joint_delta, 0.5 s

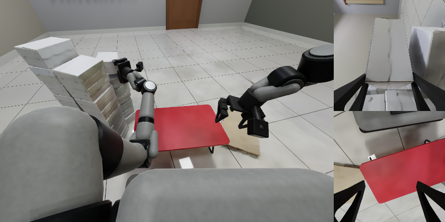R joints -76 86 -74 -129 -23 -46 -55, 328 -169 215, 3 21 -98, 15 97 21, 88. L joints -11 -12 1 -93 -117 46 -25, 673 325 263, 66 76 0, 0 0 -100, 69. Torso joints 30. Base. Camera 63 60 545, 70 -1 -71, -1 -100 0

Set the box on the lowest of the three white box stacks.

R500500500500500500500502 L493507498508502518493497 B500500500
